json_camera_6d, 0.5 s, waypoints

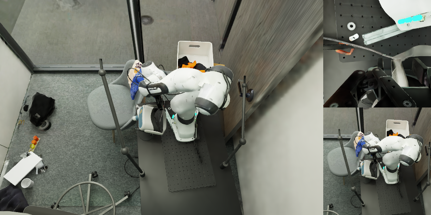R -5 -8 1483, 23 69 68, 11 68 -73, 45. Camera 1586, 0 -45 -89
{"arm": {"position": [-0.005, -0.008, 1.483], "rotation": [0.968, -0.239, -0.081, 0.108, 0.680, -0.725], "gripper": 0.045}}

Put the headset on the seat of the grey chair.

{"arm": {"position": [-0.007, -0.007, 1.483], "rotation": [0.965, -0.250, -0.079, 0.115, 0.674, -0.729], "gripper": 0.002}}
